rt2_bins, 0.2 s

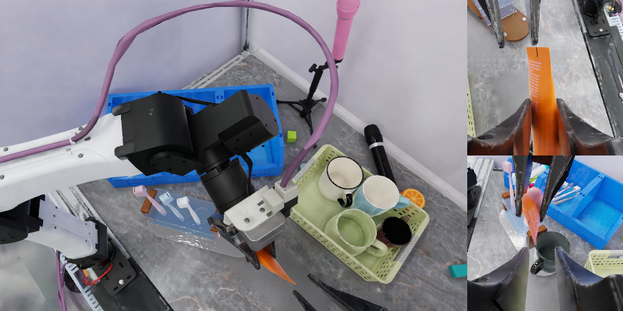R 234 -52 337, 1 100 -6, 99 -1 13, 25. L 225 16 322, -17 -90 -40, -98 18 2, 20. Camera 145 -3 767, 32 33 -89, 73 -69 0

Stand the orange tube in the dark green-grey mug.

0 129 136 128 128 119 134 188 128 128 128 128 128 128 255
